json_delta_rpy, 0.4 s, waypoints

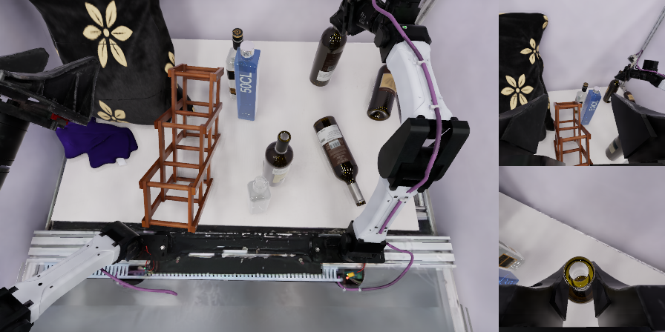R 586 -254 280, 82 47 -33, 49 -87 0, 27. L 208 219 547, 94 -29 19, -33 -92 21, 84. Camera -32 -23 830, 33 0 -94, 1 -100 0

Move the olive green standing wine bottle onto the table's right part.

{"right": {"position": {"x": 1.8, "y": -0.3, "z": -2.7}, "rotation": {"roll": 1.5, "pitch": -1.5, "yaw": 0.2}, "grip": 0.00}, "left": {"position": {"x": 0.0, "y": 0.0, "z": 0.1}}}
